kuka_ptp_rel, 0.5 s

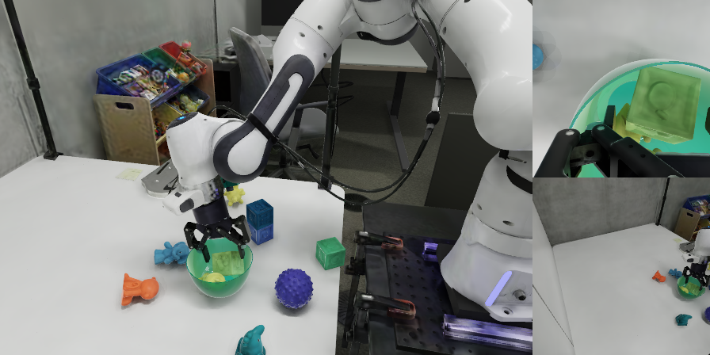R joints -52 58 43 -111 -52 130 -70, 518 -61 66, -22 6 -97, -97 -10 22, 83. Camera 300 554 657, 17 -85 -50, -98 -19 0

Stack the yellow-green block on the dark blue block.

PTP_REL {A1 0.16, A2 0.09, A3 -0.06, A4 0.04, A5 -0.18, A6 0.06, A7 0.20}
GRIP(38.7)
